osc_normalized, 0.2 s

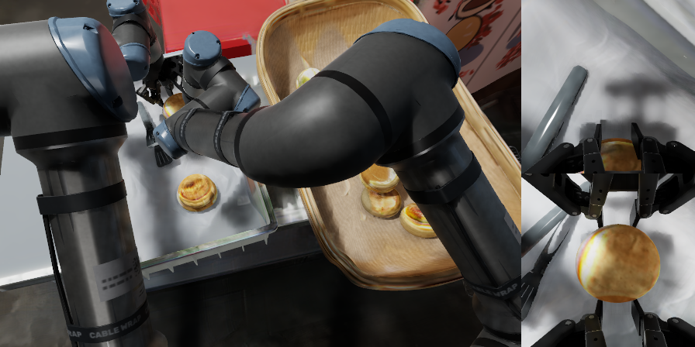R 677 166 58, 16 22 -96, 81 -58 0, 38. L 744 256 54, -3 -4 -100, 81 -59 0, 39. Camera 72 -11 894, 45 0 -89, -2 -100 -1

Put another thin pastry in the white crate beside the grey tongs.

[0.001, 0.006, -0.018, 0.000, 0.000, 0.000, 0.13, 0.001, 0.006, -0.019, 0.000, 0.000, 0.000, 0.12]
